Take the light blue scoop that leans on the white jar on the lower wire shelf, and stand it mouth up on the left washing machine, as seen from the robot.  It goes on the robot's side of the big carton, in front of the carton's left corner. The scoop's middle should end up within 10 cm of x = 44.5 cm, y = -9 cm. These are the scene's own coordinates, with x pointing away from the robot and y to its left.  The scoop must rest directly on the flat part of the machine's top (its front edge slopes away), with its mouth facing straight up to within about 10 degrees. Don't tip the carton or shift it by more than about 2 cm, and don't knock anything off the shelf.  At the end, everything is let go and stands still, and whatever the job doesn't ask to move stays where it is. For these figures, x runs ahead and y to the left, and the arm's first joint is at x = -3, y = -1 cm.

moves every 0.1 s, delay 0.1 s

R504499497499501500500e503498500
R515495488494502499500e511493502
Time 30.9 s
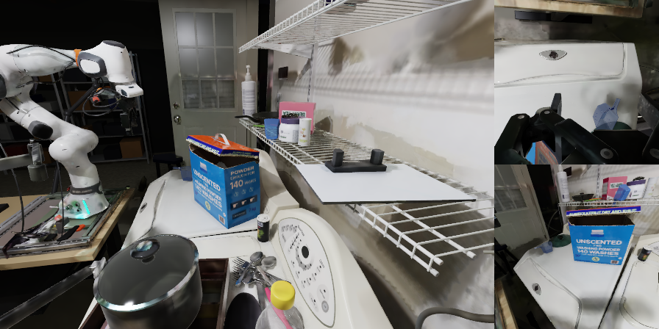C520 R374556500492598521481478596084e261503493

R533490474488505497500e523486504
R557481458479508494500e540477506
R580472447472510492500e558470509
R601463441466511490500e576466512
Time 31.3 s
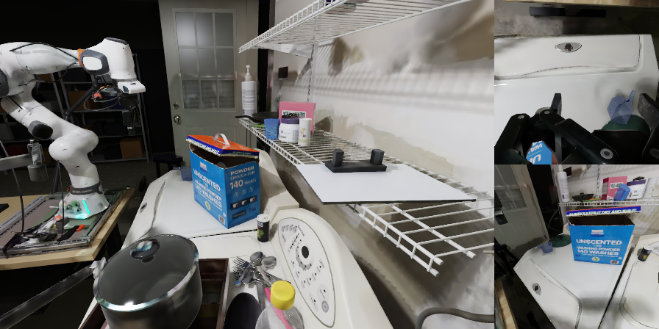C520 R382554493498599510484490598084e266500494

R620455440463510488500e592466514
R594465459472508492500e575475511
R605462463471506490500e584480513
R621456465469505486500e593486514
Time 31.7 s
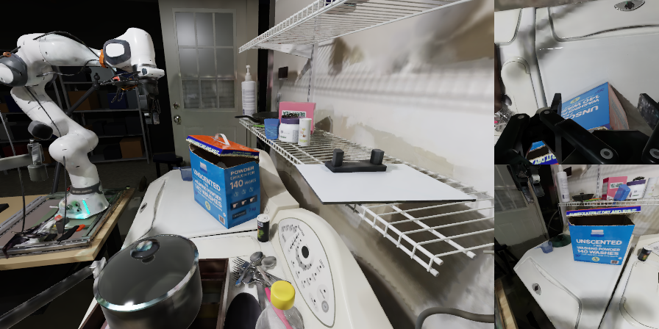C520 R410544477509597478493523597084e285492497

R597462474475503488500e573491511
R612461481474501486500e584497513
R626460489472499483500e592505515
R601467493477499486500e573506512
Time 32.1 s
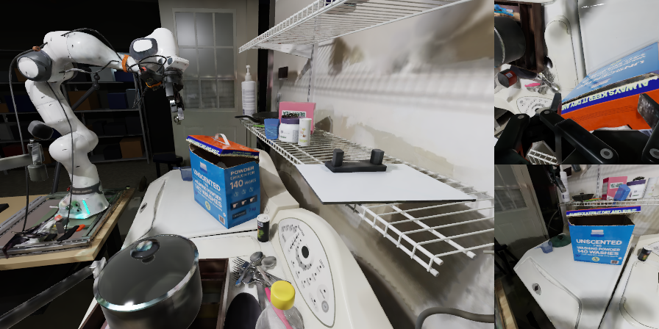C520 R439534470521586453499549587084e305490500

R612471502477497484500e582514513
R620474509477494482500e586522513
R631475517476491479500e591530514
R629484527478489480500e591537514
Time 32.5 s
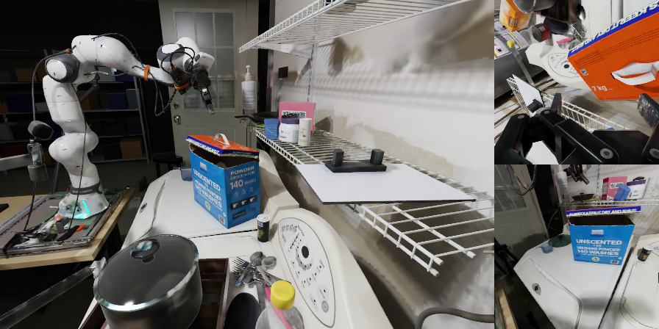C520 R471526471537567436504568573084e326493504

R618492533481489482500e584541513
R600496533485490485500e572541511
R578496528489492487500e557536509
R555494518493494490500e539527506
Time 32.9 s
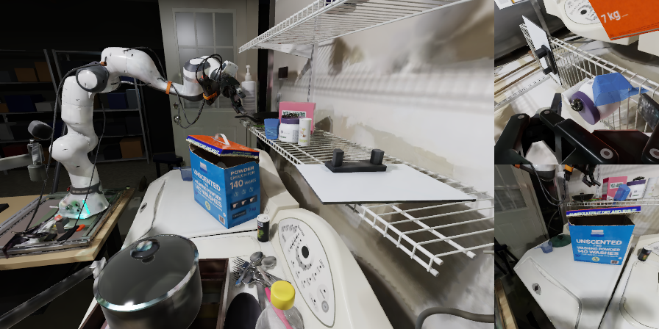C520 R502527481554547430507580560084e347501508

R534490509496497493500e524517503
R519488504498498495500
R511487502498499496500
R507489501499499496500
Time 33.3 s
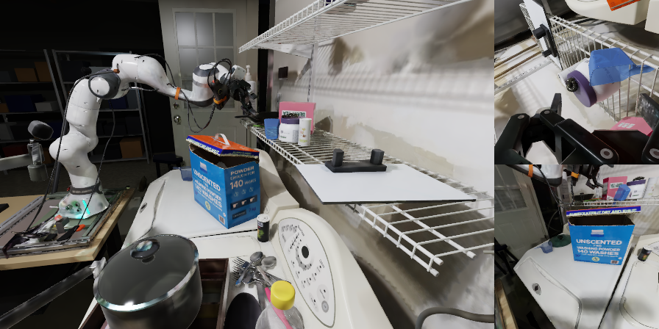C520 R511527484559542431509582557084e355507509

R506491501499499497500
R506493501499499497500
R505495501
R504498500
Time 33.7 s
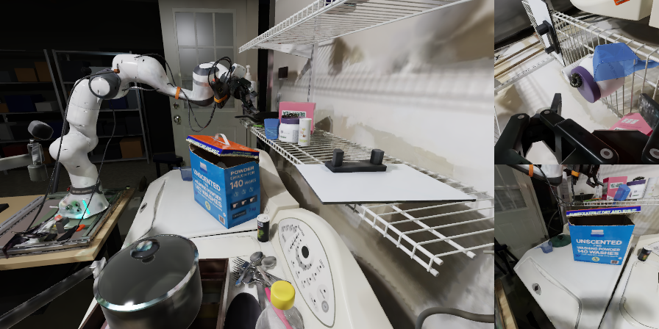C520 R512525485560540431510582556084e355507509

R502500500
hold
hold
hold
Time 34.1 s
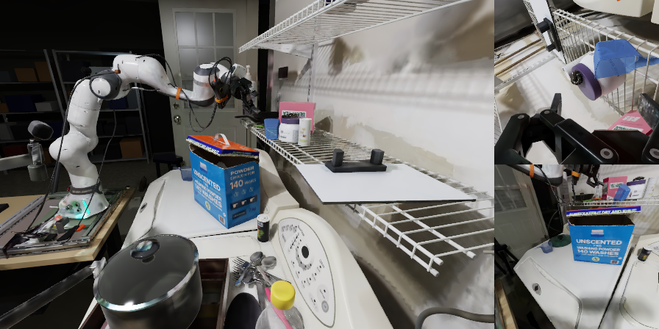C520 R513525485561539431511582556084e356507509

hold
hold
hold
hold
R502504494500500500460
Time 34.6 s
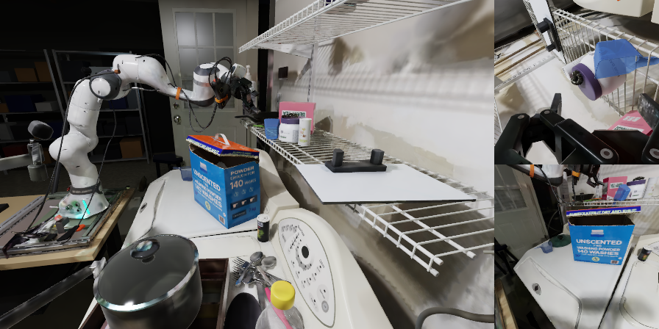C520 R513525485561539431511582556084e356507509

R506508489500500499460
R510515481499500498460
R514520476499500498460
R518523472499500498467
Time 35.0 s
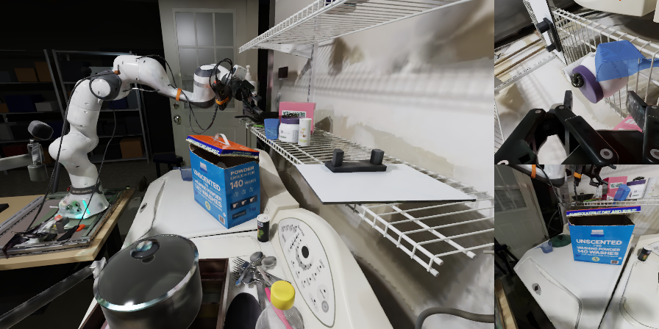C520 R515527482561538431512582556058e357508508

R521523470499500498477
R522518472499501498486
R523513474499501499495
R521509480
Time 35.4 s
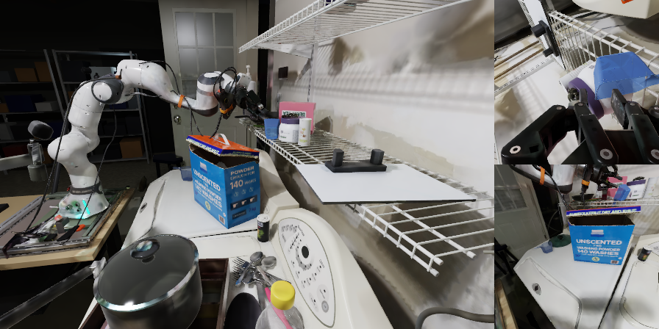C520 R520534473561537431513582556030e361512505

R520506483
R516503488
R513502492
R509500496499499501470
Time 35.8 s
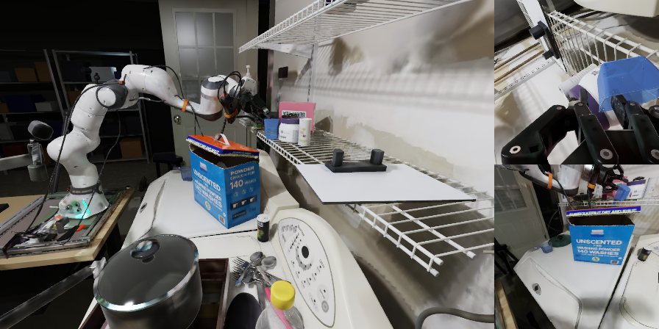C520 R524537467561536430515582556030e366516504

R506499499499499501470
R503498500499499502474
R502498500499499502483
R501499500499499502492
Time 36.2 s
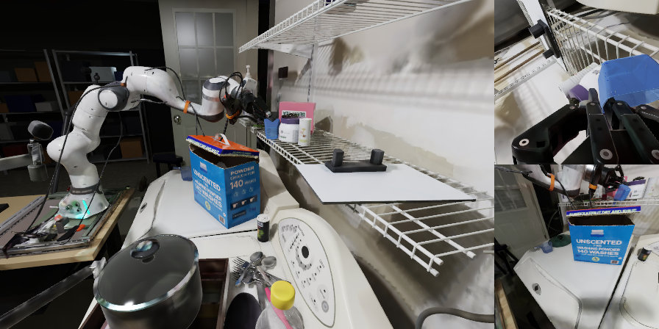C520 R526537467562536430516582556005e367518503

hold
hold
hold
hold
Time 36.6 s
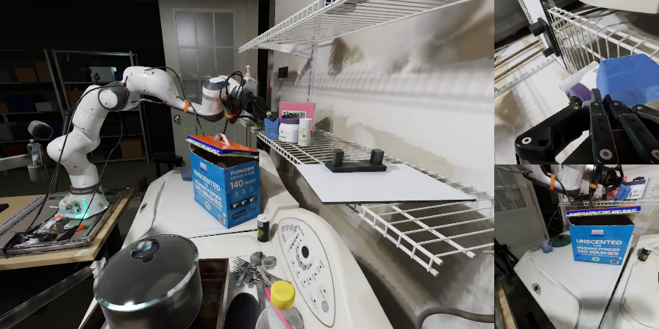C520 R526537467562536430514582555002e367518503

hold
hold
hold
R497492497
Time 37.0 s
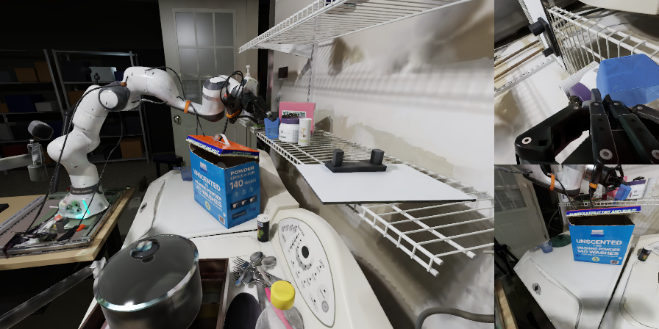C520 R526537467562536430514582555002e367518504

R495484493
R492473489
R489464486
R487460484
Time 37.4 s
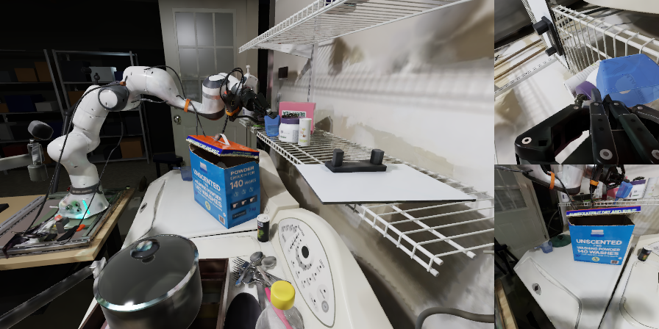C520 R526533465562536430514583555002e367518503

R485459484
R487472489
R490484495
R493495500
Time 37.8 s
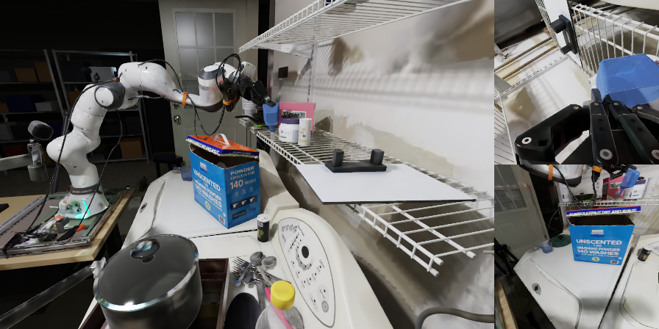C520 R524522460562535430514583554002e366516502

R494500503
R494500503
R494500503
R494500502
R494500501
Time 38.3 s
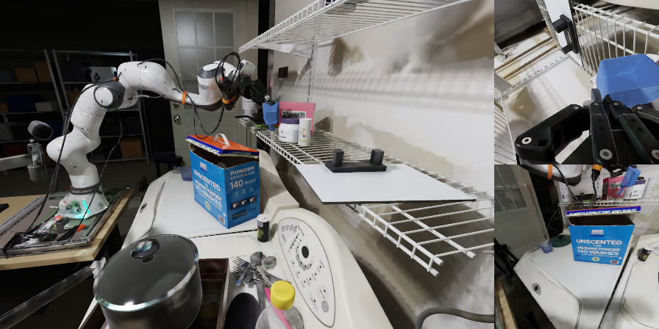C520 R523521461562535430514583554002e365516502

R495500500
R496501500
R497501500
R498501500
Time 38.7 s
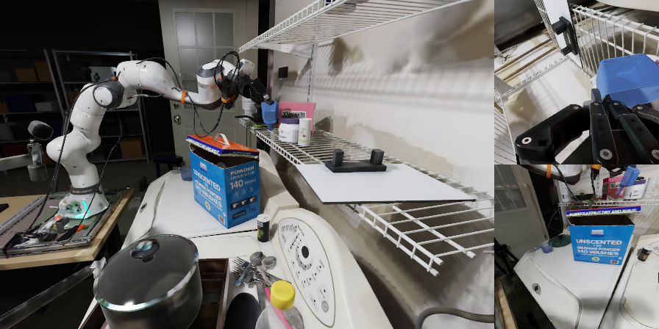C520 R522521461562536430514582555002e365515501

hold
hold
hold
hold
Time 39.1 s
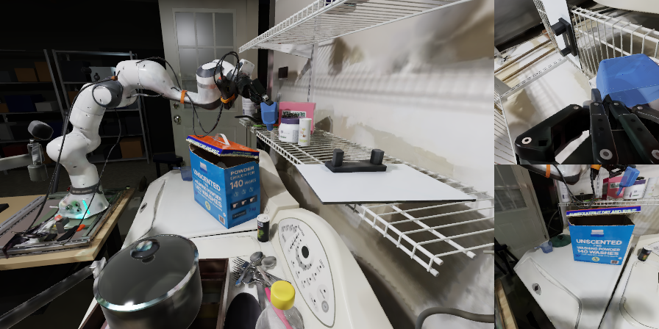C520 R522521461561537430513582555002e364515501

hold
R487500504503502498498
R472500509506504497498
R462500512508506496498
R453499515509507495498
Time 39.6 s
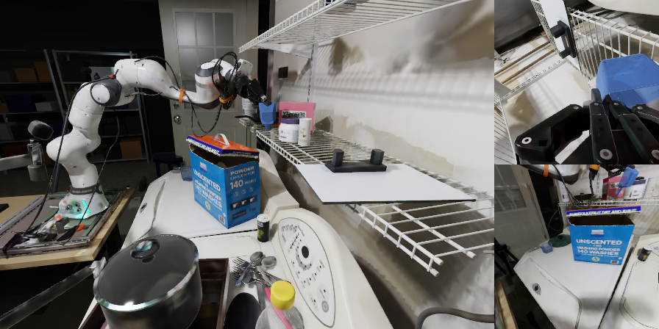C520 R519522462561538430515581557002e361512502

R448500517510508494498
R445502517510508494498
R444503517511509494498
R443503516511509493498
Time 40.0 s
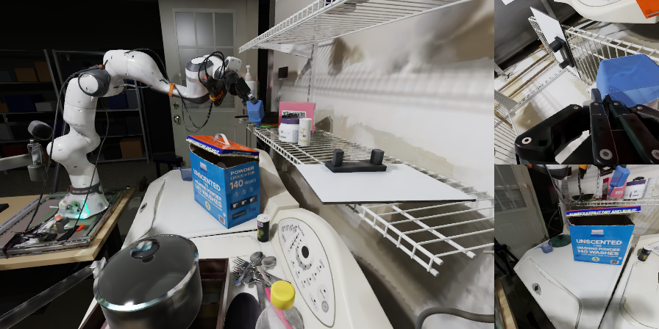C520 R507521466558542430521575563002e350503503

R444503515511509493498
R444504515511509493498
R444504514512509494498
R446505515512509494498
